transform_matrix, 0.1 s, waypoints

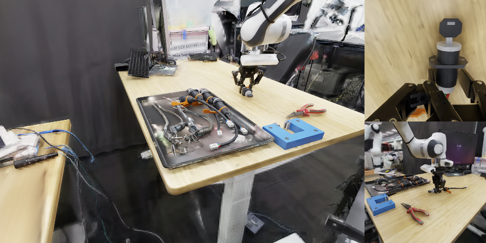R 675 -259 17, 5 -4 -100, 65 76 0, 40. Camera 206 534 346, 66 -58 -48, -67 -74 -3
matrix: -0.757 0.651 0.051 0.675 0.649 0.759 -0.045 -0.259 -0.068 -0.001 -0.998 0.017; gripper: 0.040

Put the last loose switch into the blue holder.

matrix: -0.757 0.652 0.041 0.672 0.651 0.758 -0.035 -0.259 -0.054 0.000 -0.999 0.022
